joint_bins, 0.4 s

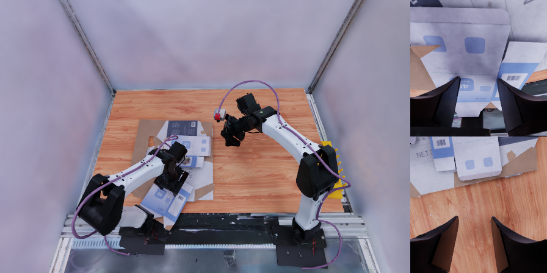R joints 31 109 94 -45 -30 -41, 357 -20 142, 11 65 -76, 99 -17 0, 52. L joints -28 77 42 -52 -2 -6, 152 223 36, 5 0 -100, -39 -92 -2, 62. Camera -146 34 953, 53 5 -85, 6 -100 -2

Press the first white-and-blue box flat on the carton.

128 128 128 128 128 128 153 129 129 128 128 130 129 183
